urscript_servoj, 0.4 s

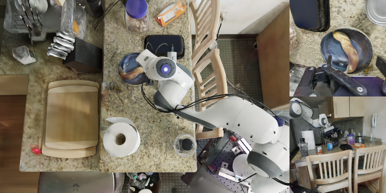R joints -6 17 6 -95 -10 132 -35, 734 -35 158, 34 -12 -93, -56 77 -30, 89. Camera 502 263 1253, 14 -17 -98, -79 -61 -1
servoj([-0.1098, 0.2998, 0.0977, -1.6573, -0.1699, 2.3114, -0.6149])
rq_move(2)

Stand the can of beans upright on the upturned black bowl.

servoj([-0.1124, 0.1160, 0.0715, -1.8619, -0.0876, 2.3282, -0.2997])
rq_move(1)
